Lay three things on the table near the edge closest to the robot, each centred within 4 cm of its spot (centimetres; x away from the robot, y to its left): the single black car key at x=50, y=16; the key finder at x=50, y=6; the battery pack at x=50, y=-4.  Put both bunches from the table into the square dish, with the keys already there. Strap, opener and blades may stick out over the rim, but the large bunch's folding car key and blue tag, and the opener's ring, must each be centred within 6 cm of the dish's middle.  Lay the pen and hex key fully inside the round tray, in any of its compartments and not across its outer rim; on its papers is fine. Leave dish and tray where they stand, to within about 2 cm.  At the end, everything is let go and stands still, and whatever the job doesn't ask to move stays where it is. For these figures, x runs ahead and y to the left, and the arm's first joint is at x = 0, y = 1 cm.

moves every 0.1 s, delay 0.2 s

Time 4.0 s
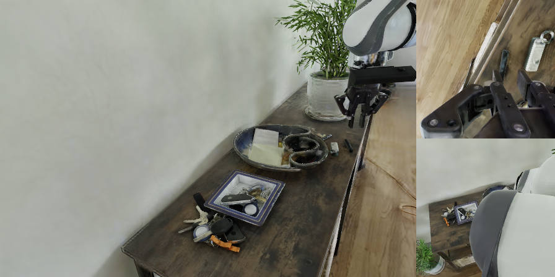C526 R602585430502600500401502514025e621455332

R501505514500505502500
R501505514500505502500
R501505513500505502500
R501504511500504502500
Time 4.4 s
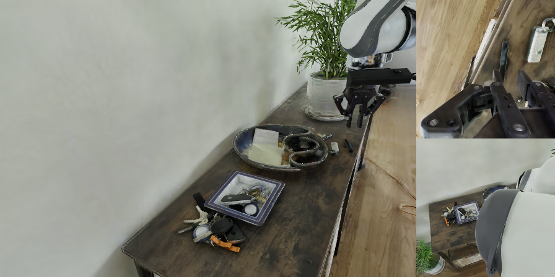C526 R602587433501600500402501519025e621457335

R500503508499503501500
R500502506
R499501505
R499500503
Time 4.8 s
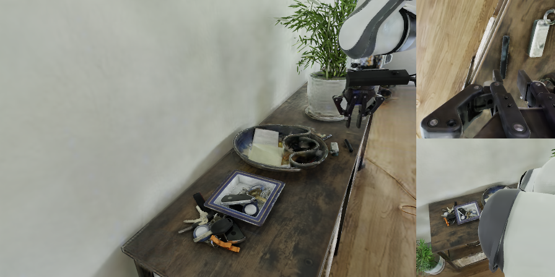C526 R603587435501600500402501521025e620458336

R499500503
hold
hold
hold
